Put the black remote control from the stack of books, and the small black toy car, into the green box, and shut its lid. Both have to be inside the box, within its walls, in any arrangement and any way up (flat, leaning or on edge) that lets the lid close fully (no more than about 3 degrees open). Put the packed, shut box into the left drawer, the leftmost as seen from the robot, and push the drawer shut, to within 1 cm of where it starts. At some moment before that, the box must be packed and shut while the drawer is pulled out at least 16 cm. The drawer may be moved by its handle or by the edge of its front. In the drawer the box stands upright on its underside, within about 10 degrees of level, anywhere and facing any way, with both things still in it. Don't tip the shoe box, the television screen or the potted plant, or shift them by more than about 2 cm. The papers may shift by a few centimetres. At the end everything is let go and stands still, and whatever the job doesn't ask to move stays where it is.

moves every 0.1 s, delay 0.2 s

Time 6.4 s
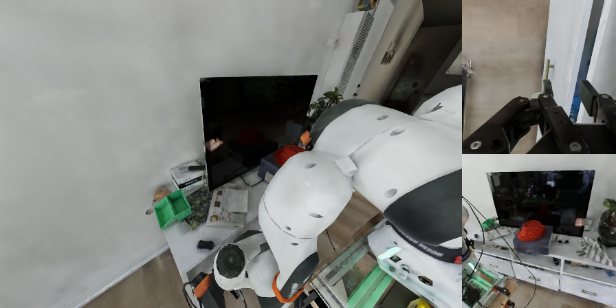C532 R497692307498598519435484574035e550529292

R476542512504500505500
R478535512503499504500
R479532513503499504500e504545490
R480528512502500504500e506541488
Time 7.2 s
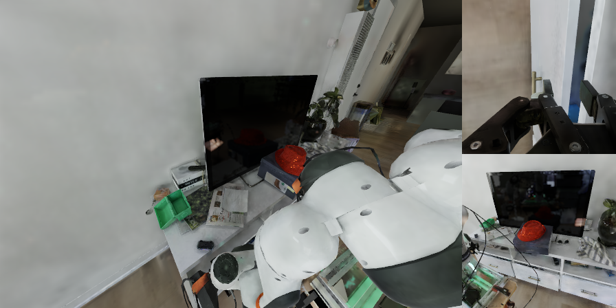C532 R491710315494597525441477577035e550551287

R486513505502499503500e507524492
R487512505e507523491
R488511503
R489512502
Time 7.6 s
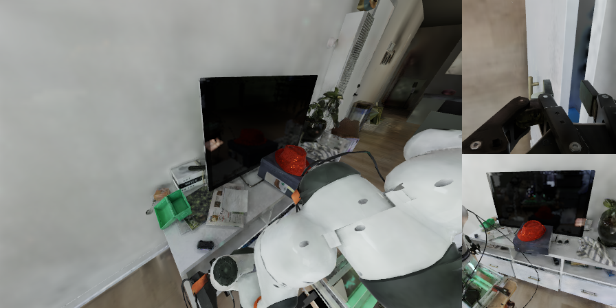C532 R489714317492596526442475577035e551557286

R491509501
R492506502
R493504501
R493502501
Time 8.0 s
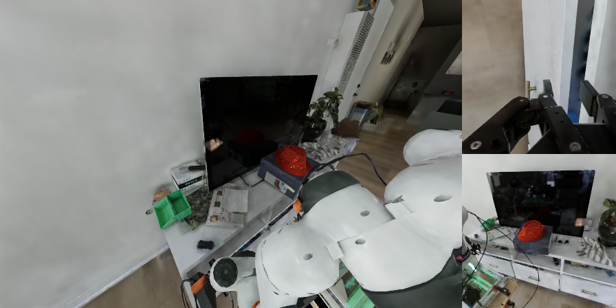C532 R488717317491596527442473577035e552561285

R494502500
R496502500
R498501500
hold
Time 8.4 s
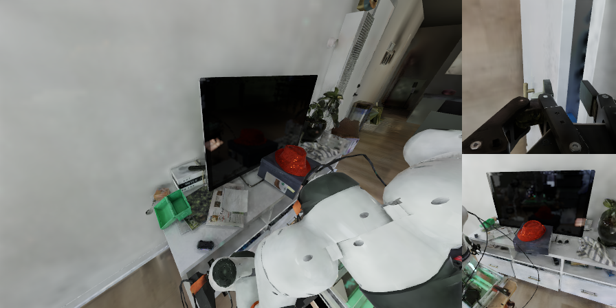C532 R487717317490596527441473576035e553562285

hold
hold
hold
hold
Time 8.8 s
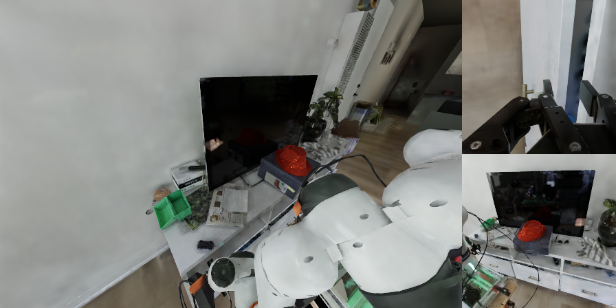C532 R486717317491596527441473576035e553563285

hold
R499509502
R498519504
R497525505
R496529506
R494529506e511537509
R492528506e512536510
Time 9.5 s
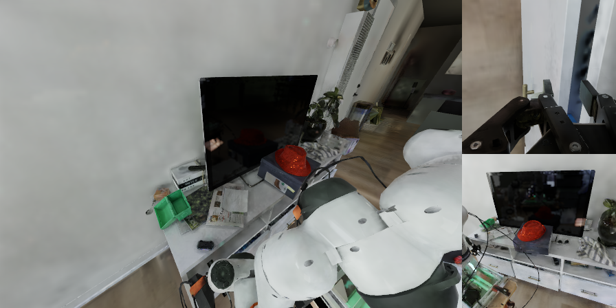C532 R487721318492596527440473575035e554566286

R493523502
R494518498
R498512494499500500500
R502507493
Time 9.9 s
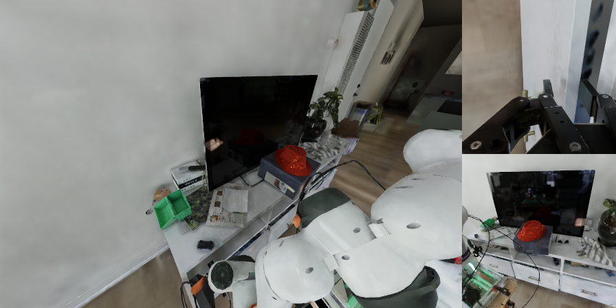C532 R486728319492596527440473576035e556574287

R507505488498501498500
R511504482497501497500
R517504475496500495500
R522504468495499493500
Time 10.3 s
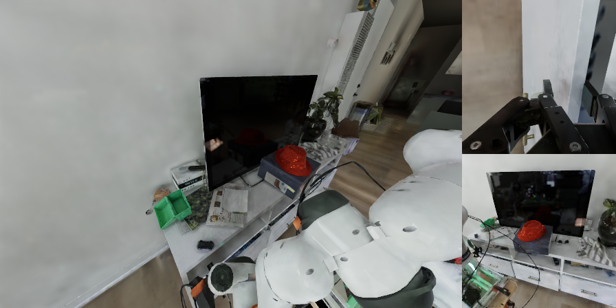C532 R486729319491596528439473574036e557576288

R528502459493498490500
R533501453492497489500
R500500500500500500500
R500500500500500500500
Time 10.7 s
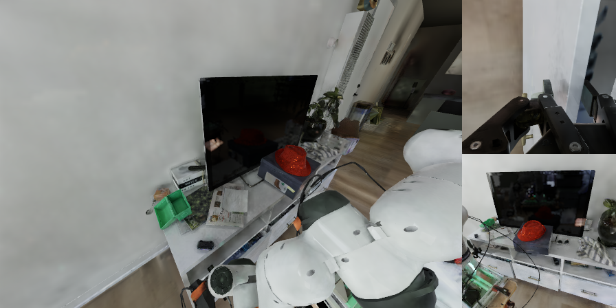C532 R488730316493596527437475574036e557576287

R498500504
R499501504
R499501502
R501501498499501501500
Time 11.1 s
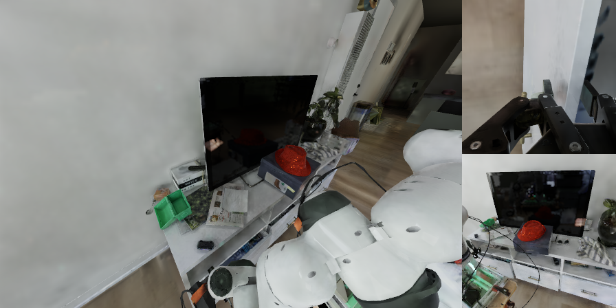C532 R488730315494596527436476573036e557575287

R503501494498502500500
R505501490497503500500
R508501486496503499500
R512500481496502497500
R517500475495501495500
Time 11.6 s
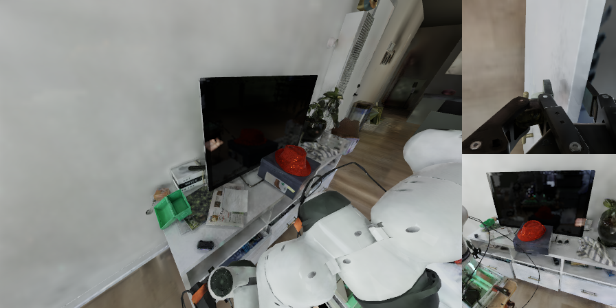C532 R489730315495596526436477574036e557576287

R522499467494500493500
R526499461493499491500
R529498457492497490500
R531497455492497490500
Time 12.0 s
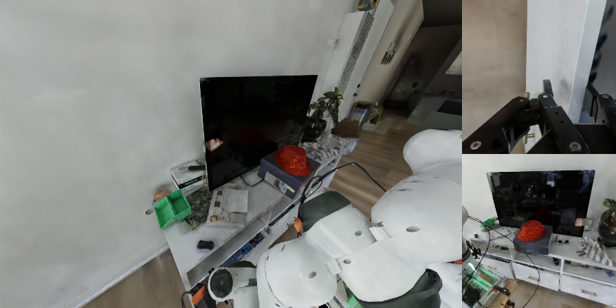C532 R490731313496597525436478574036e557575286

R531496456492496490500
R530494458492496490500
R529493459492496490500
R529492461492496490500
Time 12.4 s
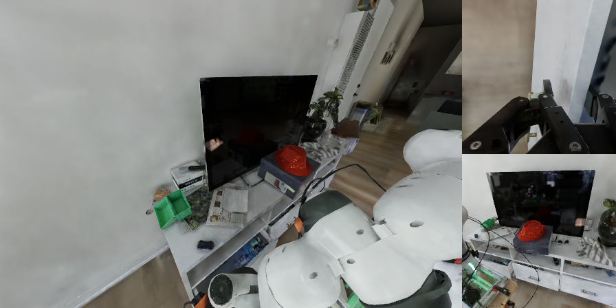C532 R496732305502598520434486573036e557573285

R528491462492496490500
R528491462492495490500
R528491461492495490500
R527492461492495490500
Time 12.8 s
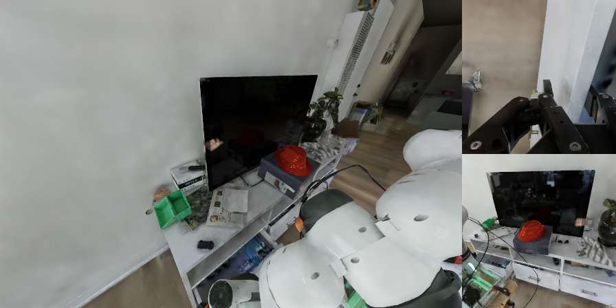C532 R501731297509598516431495572036e556570283

R527492461492495490500
R527492461492495491500e492483506
R521492468493496493500e493484508
R520493469493497493500
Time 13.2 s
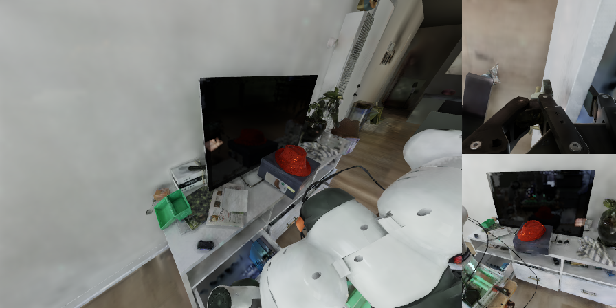C532 R507731290516598512428503569036e555568283

R519493470494498494500
R518493471494498494500
R515493475495498495500
R515494476495498496500
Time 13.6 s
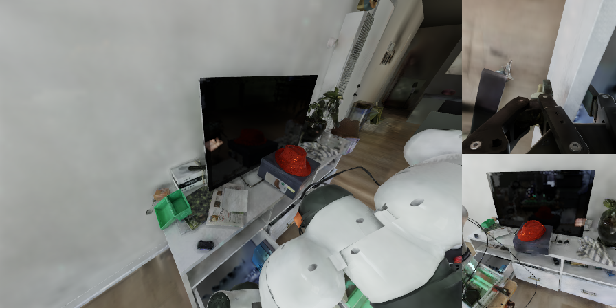C532 R510731285521597509427509567036e555567284

R514494477495498496500
R513494477495498496500
R514494476494497496500
R514494476494497496500
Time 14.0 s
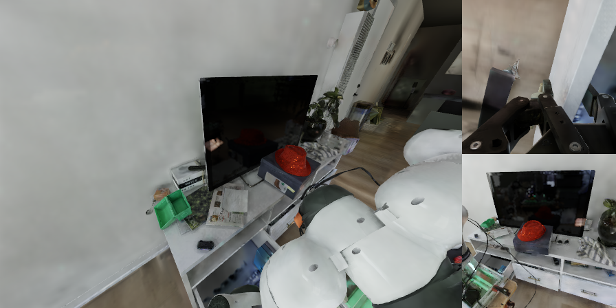C532 R513730282523597508427512567036e554566283

R513494476494497496500
R512494479495498497500
R510494481496498497500
R508494483496498498500
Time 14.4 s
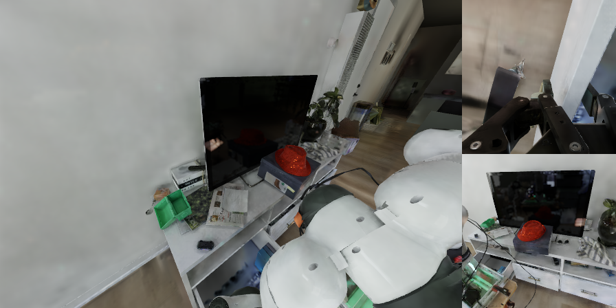C532 R514730280525597507426515566036e554566283

R507494485496498498500
R507495485496498498500
R507495485496498498500
R507494485496498498500
R507495485496498498500
R507495485496498498500
R507495485496498498500
R507495485496498498500
R507495485496498498500
R507495485496498498500
R507495485496498498500
R507495485496498498500
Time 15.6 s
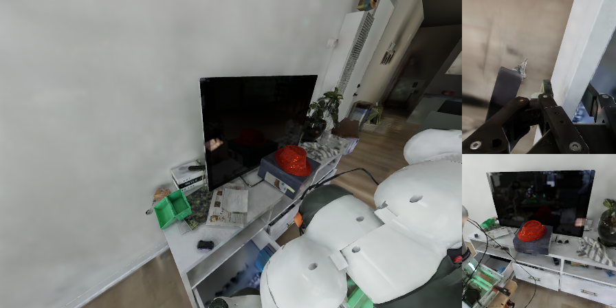C532 R515730279526596506426516566036e554565283

R507495485496498498500
R507495485497498498500
R507495485497498498500
R507495485497499498500
R507495485497499498500
R507495485497499498500
R507495485497499498500
R507495485497499498500
R507495485497499498500
R507495485497499498500
R507495485497499498500
R507495485497499498500
R507495485497499498500
R507495485497499498500
R507495485497499498500
R507495485497499498500
R507495485497499498500
R507495485497499498500
R507495485497499498500
R507495485497499498500
R507495485497499498500
R507495485497499498500
R507495485497499498500
R507495485497499498500
R507495485497499498500
R507495485497499498500
R507495485497499498500
R504476489496493499500
R502457492495487499500
R499444497494481500500
R497434501493477500500
R497432508494475500500
R499434512494474500500
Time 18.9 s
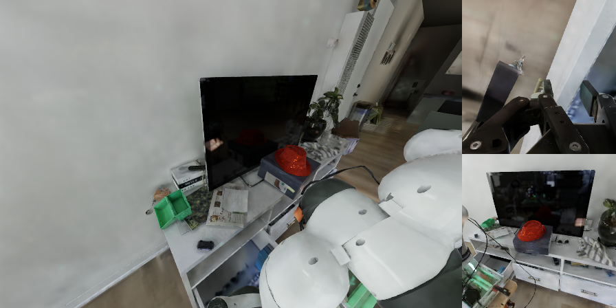C532 R513724279525597507419517556036e553560283

R501437514494473501519
R502439514494472501519
R502440513493472501516
R502440512493472501508
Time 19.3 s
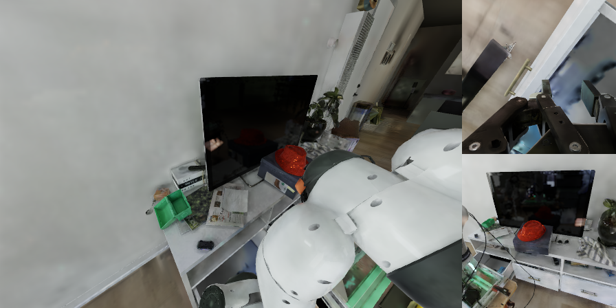C532 R508709284522597509407518533042e550545286

R501439512493472501500
R501439512494472501500
R501439511494472501500
R501440510493472502500
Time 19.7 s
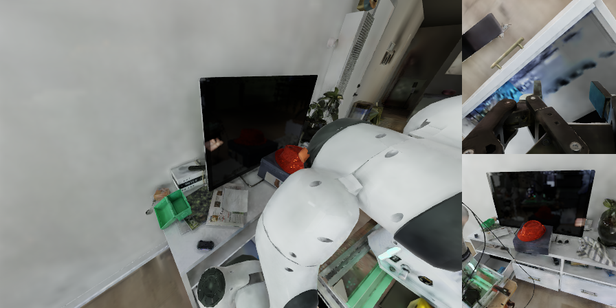C532 R505695289519598510402518506055e550532290

R501440510493472502500
R501441511493471502500
R501442512494471502500
R500443512494471502500
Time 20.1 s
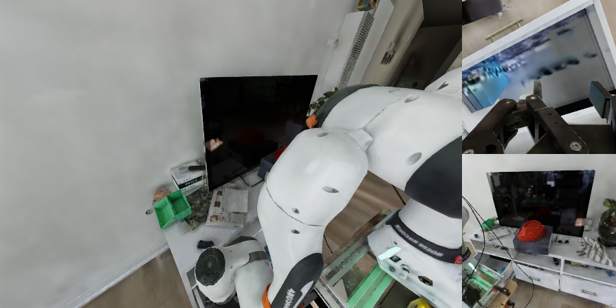C532 R501682294515598510404517480055e551519296

R499446512494471502500
R499449513494471502500
R497454516494471501500
R496458518494471501500
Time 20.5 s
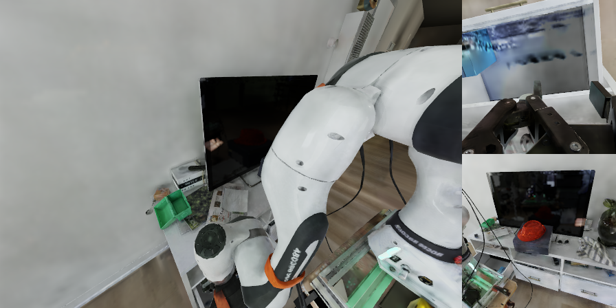C532 R497668300510599509412513454055e554509303

R496464520495471501500
R495469520496471501500
R495474520497471501500
R494477519498470500500
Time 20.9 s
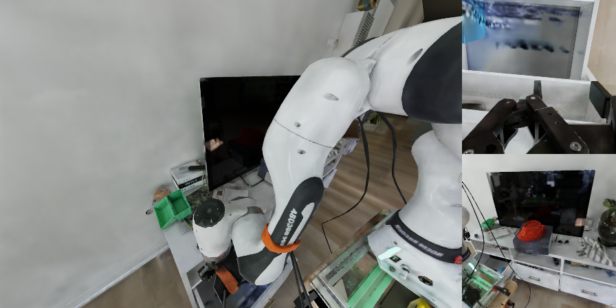C532 R492659307506600506427508432055e557503312

R491480520498470500500
R486483521498470501500
R482486524498470501500
R480490526498470501500
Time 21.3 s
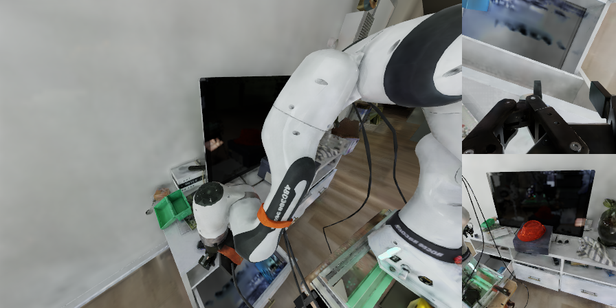C532 R488655314504600504448505414055e559501319

R480494524498472501500
R480498520498475501500
R482501515498478501500
R487501507499484501500
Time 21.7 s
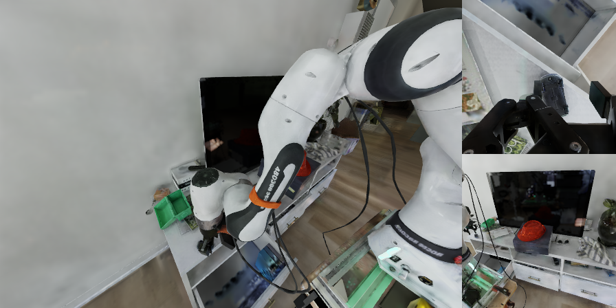C532 R483652324502600502473503404055e560502326

R488501504499487501500
R490500503499488501500
R490498503500488501500
R491498504500489501500
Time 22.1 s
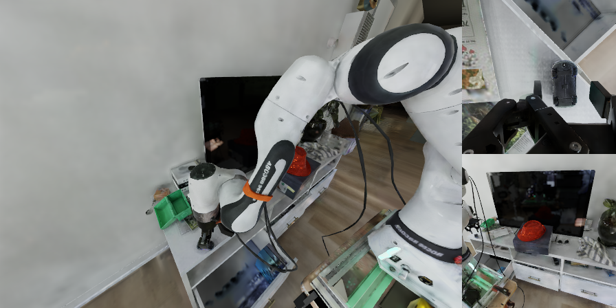C532 R479653328501600501486501401055e560505331

R491498504500489501500
R491498504500490501500
R491498504499490500500
R493498502500492500500
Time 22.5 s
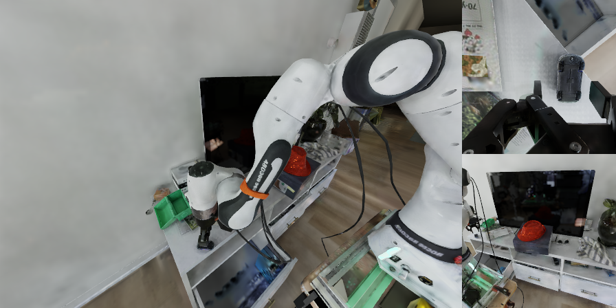C532 R477654330500600501494501400055e560506333

R494497500500494500500
R496497498500495501500
R497497496500495501500
R497497496500496501500
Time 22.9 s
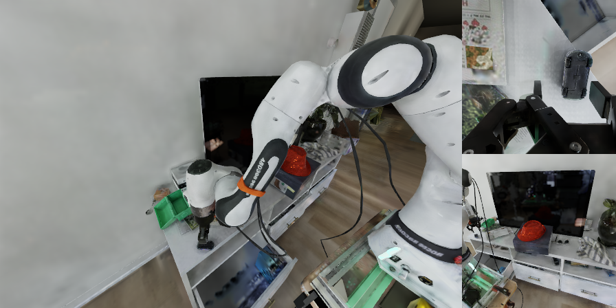C532 R476654332500600500499500400055e559508334

R497497496500496501500
R498497497
R499498498
hold
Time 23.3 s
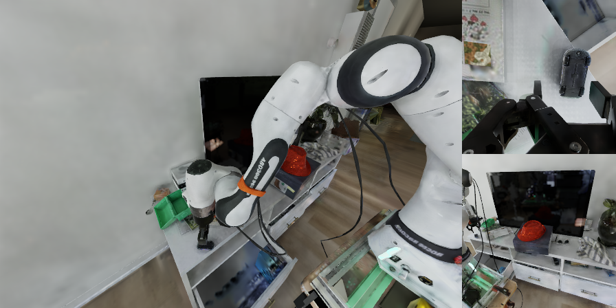C532 R475653332499600500501500400055e560508335

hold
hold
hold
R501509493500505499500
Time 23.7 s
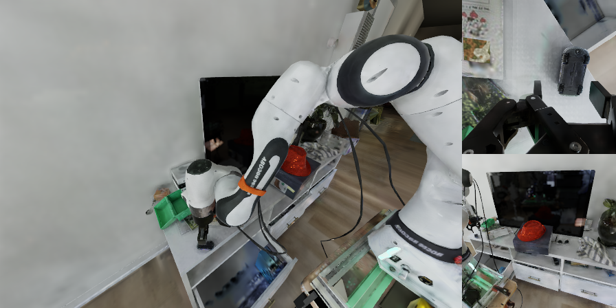C532 R475653331499600500503500400055e560508335

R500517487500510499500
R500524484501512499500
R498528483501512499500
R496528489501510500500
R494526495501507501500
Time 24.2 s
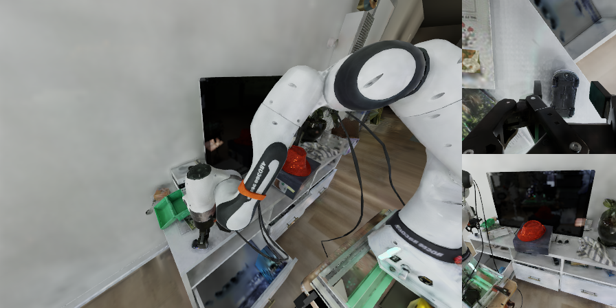C532 R476657328501600499497499400055e558510335

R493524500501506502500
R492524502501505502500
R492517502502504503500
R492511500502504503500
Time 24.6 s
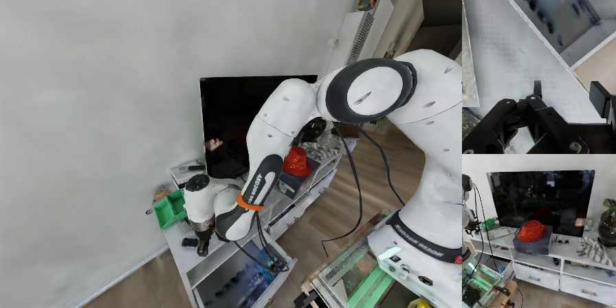C532 R477664326503600499494499400055e556515333

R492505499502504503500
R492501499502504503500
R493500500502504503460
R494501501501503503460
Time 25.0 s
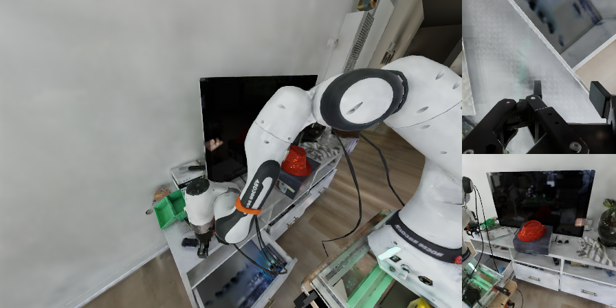C532 R477668326503600499493499400055e555518333

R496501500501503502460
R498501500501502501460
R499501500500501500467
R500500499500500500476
